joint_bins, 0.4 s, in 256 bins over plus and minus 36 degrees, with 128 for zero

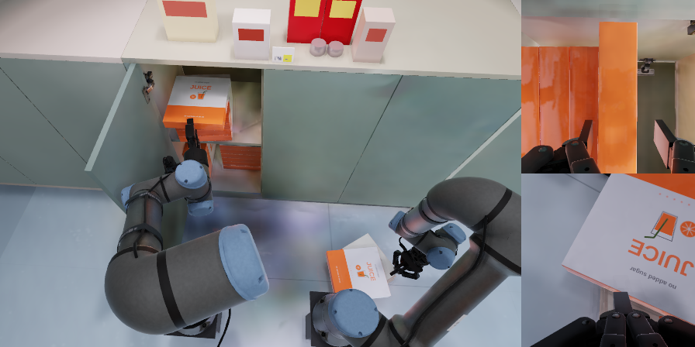R joints -129 -136 -122 -41 98 194, 213 -523 185, -28 41 -87, 83 56 0, 0. L joints -65 -81 -135 -142 -80 87, 542 285 655, 96 26 4, -4 1 100, 56. Camera -111 7 1454, 51 3 -86, 7 -100 0

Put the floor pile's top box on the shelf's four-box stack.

121 122 133 129 130 133 0 132 137 131 116 132 128 163
